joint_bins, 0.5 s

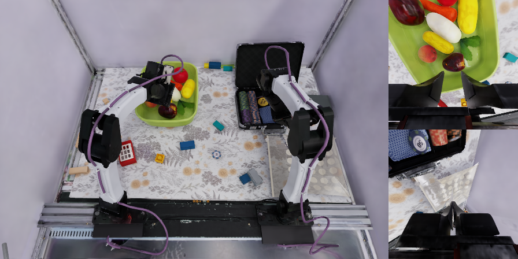R joints 9 113 95 -81 34 14, 317 -344 143, -3 -57 -82, -3 -82 58, 2. L joints -19 110 88 -34 0 0, 449 163 120, 54 -17 -82, -30 -95 0, 49. Camera -182 6 950, 51 2 -86, 1 -100 -2

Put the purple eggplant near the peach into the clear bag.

128 128 128 128 128 128 0 122 131 95 175 110 105 255
